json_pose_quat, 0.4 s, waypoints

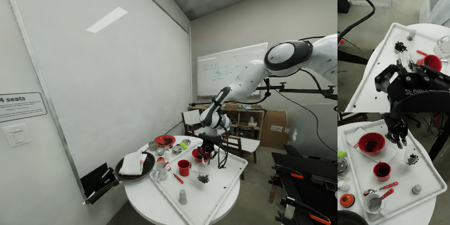R 543 -43 146, -1 56 -83, 100 9 4, 24. Camera 391 557 658, 55 -79 -26, -83 -55 -7
{"arm": {"position": [0.543, -0.043, 0.146], "rotation": [0.201, -0.642, -0.709, -0.213], "gripper": 0.024}}

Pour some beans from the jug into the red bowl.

{"arm": {"position": [0.543, -0.041, 0.136], "rotation": [0.251, -0.643, -0.685, -0.232], "gripper": 0.000}}
